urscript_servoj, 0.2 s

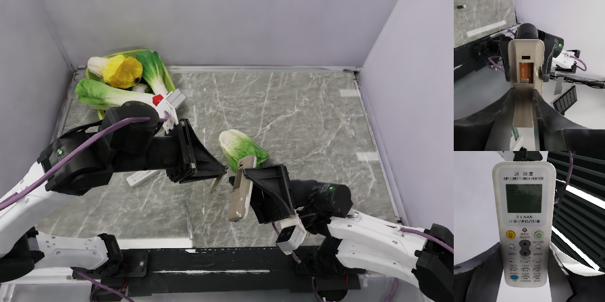R joints 52 53 20 76 -47 -69, 79 -39 394, -28 84 46, -11 -51 86, 49. L joints -63 66 95 -56 7 -71, 94 13 425, 31 -84 -45, -11 -50 86, 22. Camera -186 11 961, 51 -3 -86, -2 -100 3
servoj([0.8991, 0.9166, 0.3449, 1.3285, -0.8276, -1.2090]) # right
rq_move(110) # right
servoj([-1.0967, 1.1589, 1.6555, -0.9745, 0.1278, -1.2391]) # left
rq_move(191) # left

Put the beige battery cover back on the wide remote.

rq_move(237) # right
servoj([-1.2646, 1.1269, 1.5675, -0.8564, -0.2674, -1.3428]) # left
rq_move(255) # left
